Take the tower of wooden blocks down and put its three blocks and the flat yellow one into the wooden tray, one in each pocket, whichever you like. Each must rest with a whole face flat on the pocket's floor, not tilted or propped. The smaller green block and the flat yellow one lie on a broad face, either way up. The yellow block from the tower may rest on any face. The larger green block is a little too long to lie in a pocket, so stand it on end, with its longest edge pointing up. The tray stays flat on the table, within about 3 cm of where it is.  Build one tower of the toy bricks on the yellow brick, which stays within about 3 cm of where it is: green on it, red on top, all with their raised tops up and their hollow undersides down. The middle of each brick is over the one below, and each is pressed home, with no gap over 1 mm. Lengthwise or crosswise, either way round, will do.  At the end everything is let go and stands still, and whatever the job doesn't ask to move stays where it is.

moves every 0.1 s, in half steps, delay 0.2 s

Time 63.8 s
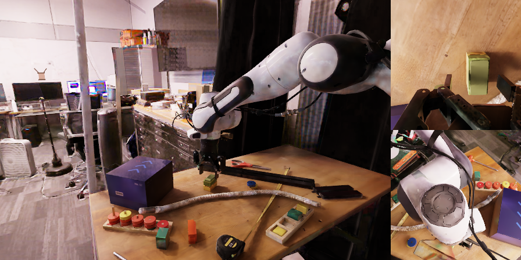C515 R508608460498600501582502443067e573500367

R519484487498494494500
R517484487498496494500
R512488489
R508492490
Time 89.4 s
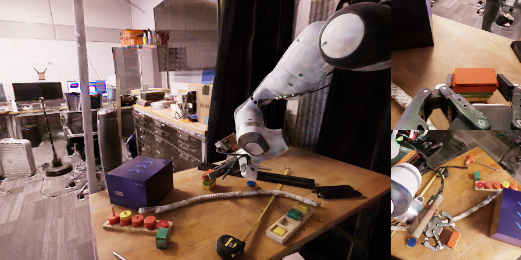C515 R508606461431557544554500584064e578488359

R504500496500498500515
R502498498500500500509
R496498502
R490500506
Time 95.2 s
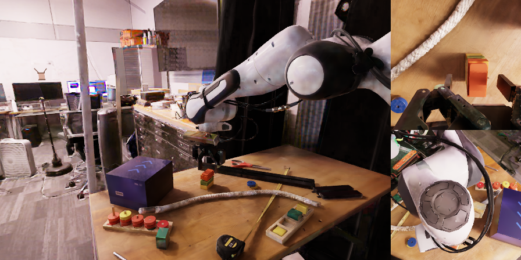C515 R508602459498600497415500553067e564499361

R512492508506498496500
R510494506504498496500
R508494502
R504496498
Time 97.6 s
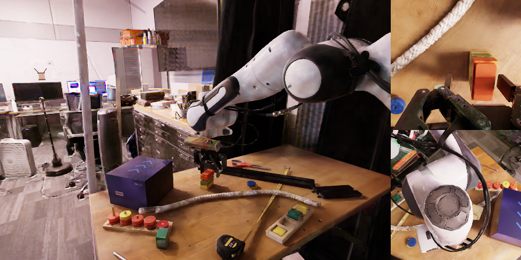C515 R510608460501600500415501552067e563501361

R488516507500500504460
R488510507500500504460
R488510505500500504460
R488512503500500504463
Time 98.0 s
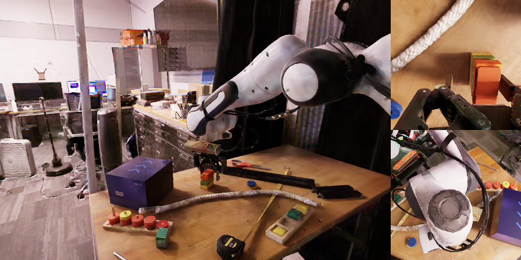C515 R510611461501600500415501552061e563502362

R490510504498500504472
R492508502498500502481
R496504502498500502486
R498504498498500502487
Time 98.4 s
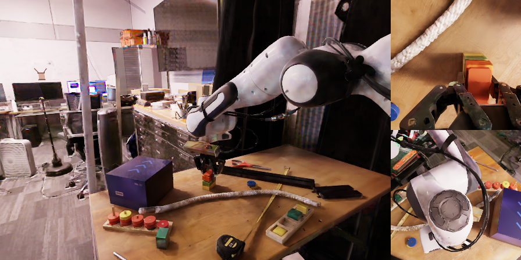C515 R509611461501600500415500552033e562503362

R500504498498500502521
R502502498498500500521
R502504498498500500521
R502500498500498500514
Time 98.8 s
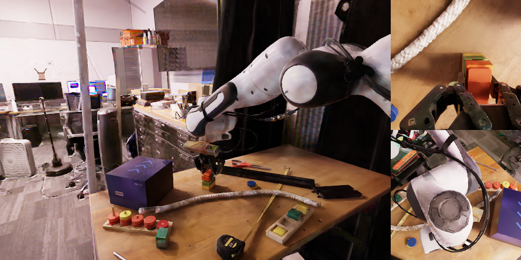C515 R509612461500600500415500553036e562503362

R502492500500498500505
R502486500
R504468500
R504452496
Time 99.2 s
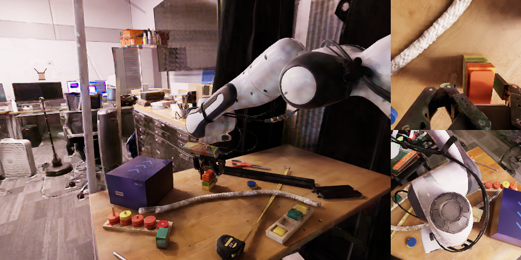C515 R508613461500600500415500552054e562503362

R506436494
R510424490
R515424487
R517430487
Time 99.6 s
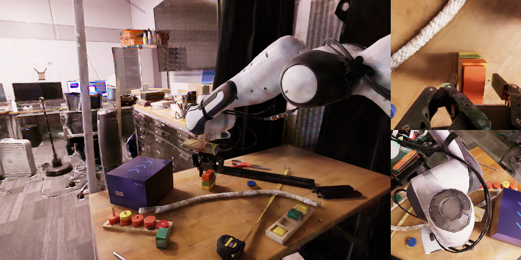C515 R507609462499600501415498552053e562502362

R519450487
R521466487
R520480489
R520486489
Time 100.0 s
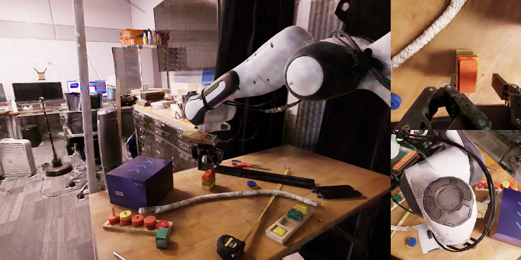C515 R506601462498600501415497552053e564500361

R520486489498500494460
R520486491498500494460
R518486495498500496460
R514486497498500496466
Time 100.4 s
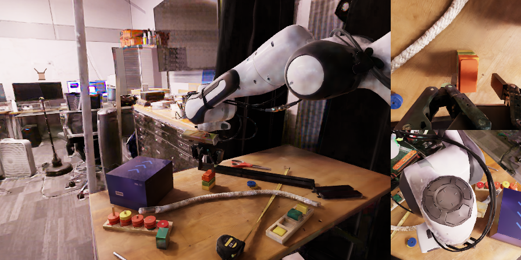C515 R507601461498600500415498552047e564499360

R508492498500500498474
R504496498500500498483
R502506500500500498491
R502512502
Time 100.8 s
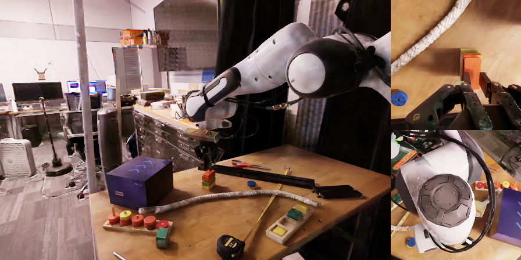C515 R508599461499600499415499552012e564498360

R502518504
R500526504
R500532504
R500536506
R500532506
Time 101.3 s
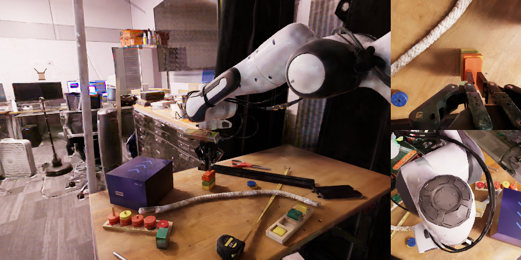C515 R508600461499600499415500552007e564499360

R498526506
R498520506
R500520502
R500520502
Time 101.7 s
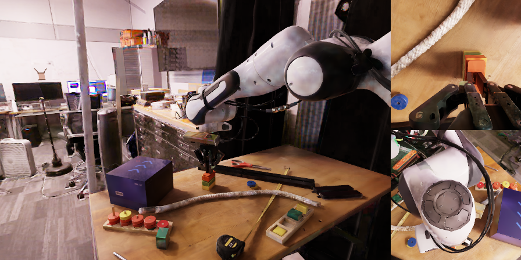C515 R509602460500600498415501552007e564500361

R500520502
R500520502
R500520502
R500518502
R500516500
R498512500
R498512500
R498512500
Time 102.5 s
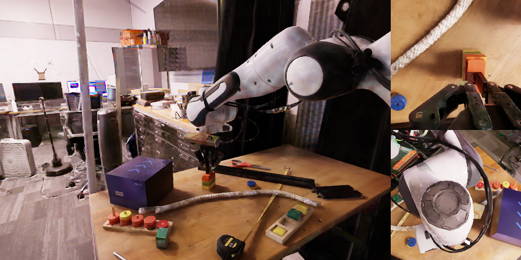C515 R509603461500600499415500553007e564499361

R498512500
R498512500
R498512500
R498512500
R498512500
R498512500
R498512500
R498504500
R498496500
R498484500
R498470502
R498468502
R498464502
R498438500
R498416500
R498412492500498498540
R497418486502498496540
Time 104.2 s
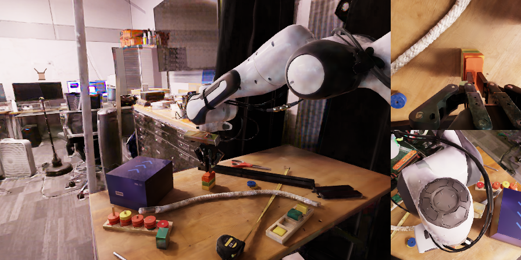C515 R509600461499600500415499553007e564498360

R484440453508494490540
R469462421515490487538
R451476372525484481530
R437480339535482479522
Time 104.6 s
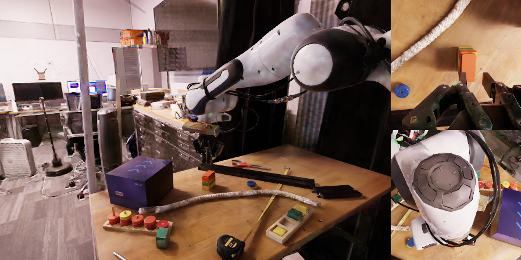C515 R507592460500600503413498550030e565494356

R434480315539480482513
R438476305541478484505
R444476305543478486500
R450474314543478488500
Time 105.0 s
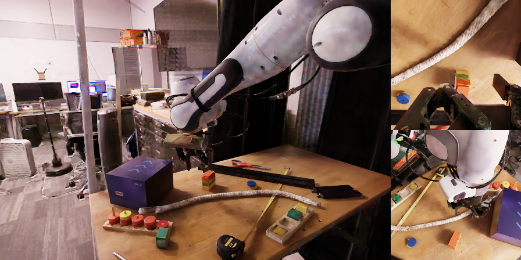C515 R494592439510598520408501539056e562485342

R450476320544478492500
R445476326544478494500
R441482333544480496500
R439488337544480498500
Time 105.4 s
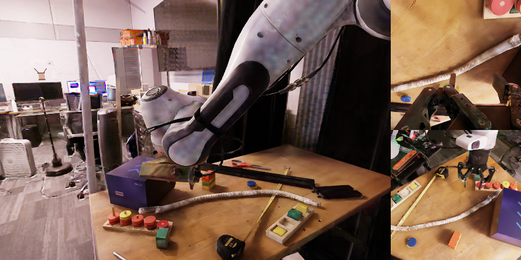C515 R483592409513589543403502525055e563478325

R446510362542484498500
R453530384538488498500
R467546431528494499500
R475558469522498501500
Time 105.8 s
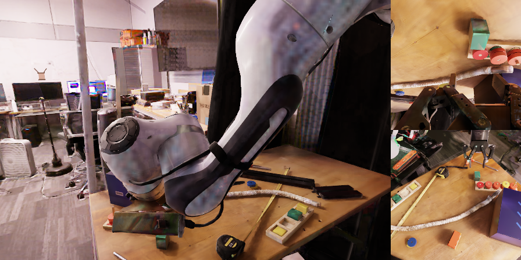C515 R473594382508578562401501512055e562476314

R484546501514502501500
R485530515510504502500
R479508517508504504500
R473492515506502506500
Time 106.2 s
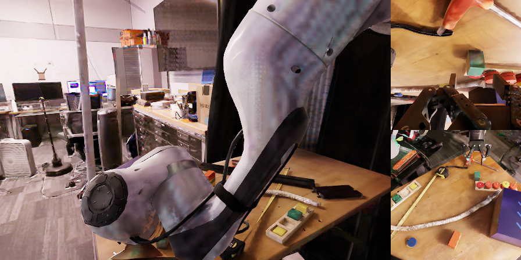C515 R472604374507573568400503508055e556480310

R473484515506502508500
R473484515506502508500
R475484515506502506500
R475484515504502506500
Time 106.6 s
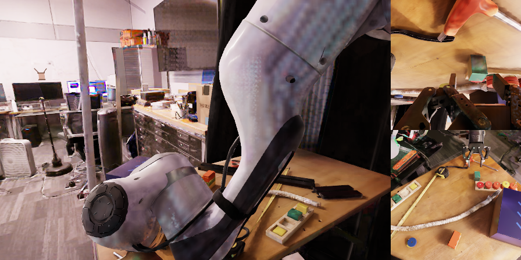C515 R472606374508572569400503508055e555481309

R479488513504502504500
R488492511
R496498510
R500500506
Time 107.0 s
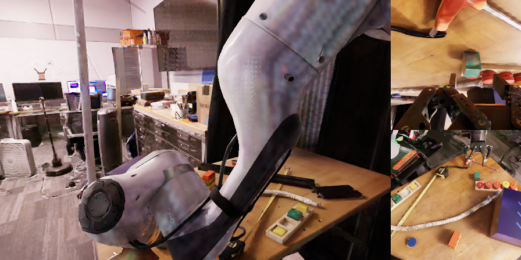C515 R470604375506572570400500509055e554481310

hold
hold
R504498498
R504498498
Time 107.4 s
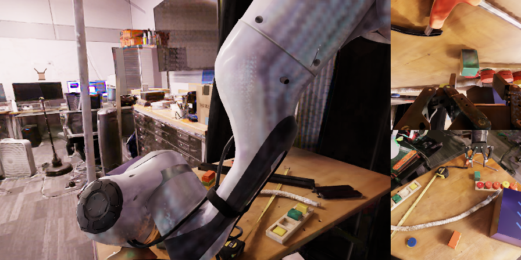C515 R469605376506571570400500509055e554482310

R504498498
R502498498
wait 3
R500502500
R500508502
R500524510
R499542518500502500500
R499556526
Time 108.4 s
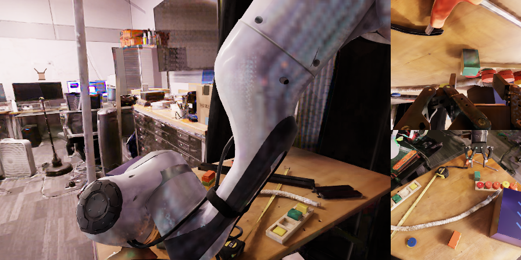C515 R469605376507571570400500509055e553482310

R495564532
R491556528
R489544522
R487528513
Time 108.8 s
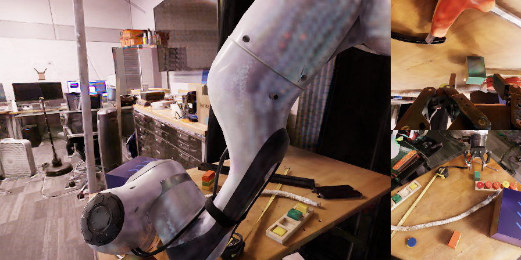C515 R471611379509570571401501511055e550485310

R488516509
R488508505498500506460
R490506506496500506460
R490508506496498504460
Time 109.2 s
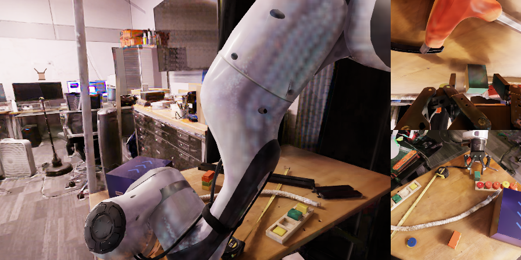C515 R471614380509570571401502512054e548487311

R492510506496498504468
R494508504498498502477
R496508502498498502485
R498508500498500500485
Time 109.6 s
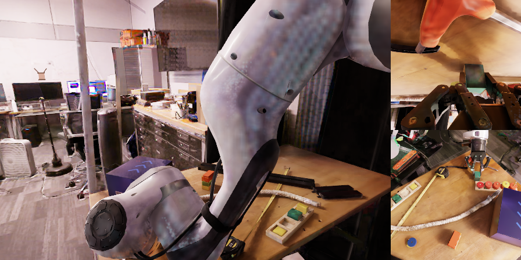C515 R470614381508570571401500511028e547487311

R498508500498500500485
R500508498
R500508498
R500508498
R500508498
R500508498
R500508498
R500508498
R500508498
R500508498
R500494498
R500482498
R500440498
R502400498
R522364499492494500490
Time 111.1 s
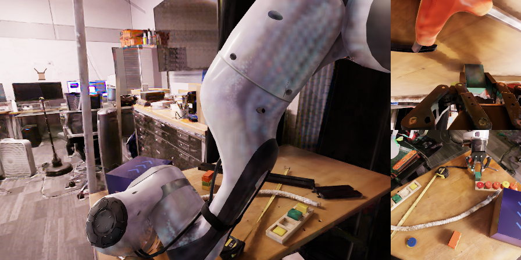C515 R469614381507571570401499511028e548487311

R546342502486492499490
R598366504470482499490
R642402506456474500490
R678442504442464500490
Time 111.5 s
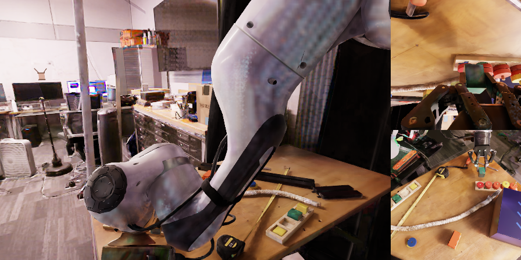C515 R467601383503573568400498507028e555481313

R690464500436462497490
R653474484452470500490
R635478476456470498490
R602484464464474498490
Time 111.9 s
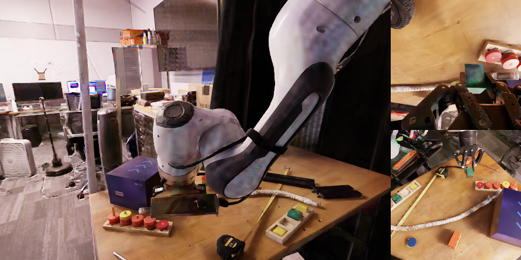C515 R486594390495588547400499492028e575470319

R605488468460472494490
R591490472466476497490
R611490479458470494490
R595490474464476494490
